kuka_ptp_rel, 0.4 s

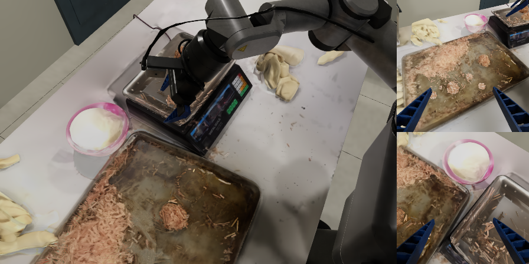R joints -110 -44 76 -69 87 -66 107, 563 -5 191, 45 29 -84, 61 -79 5, 98. L joints 44 59 90 -122 -56 -81 -68, 243 414 269, 75 -31 -58, -37 -93 1, 101. Camera 288 341 770, 24 -46 -86, -87 -48 2

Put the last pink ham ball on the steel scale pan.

R: PTP_REL {A1 2.66, A2 16.09, A3 7.78, A4 -10.40, A5 8.16, A6 17.00, A7 10.10}
R: GRIP(98.7)
